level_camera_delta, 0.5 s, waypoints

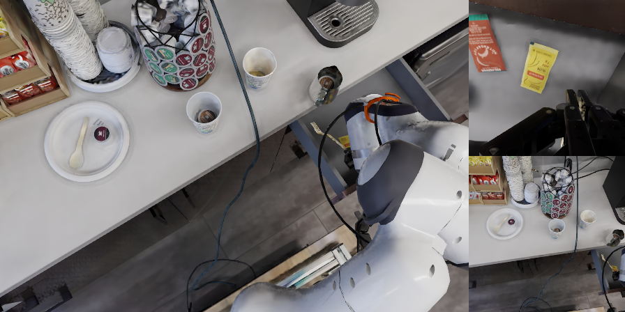R 341 1176 334, -22 95 23, -74 -1 -68, 8. Camera 1086, 0 96 26, 100 0 0

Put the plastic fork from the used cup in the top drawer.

R498523514502503500492
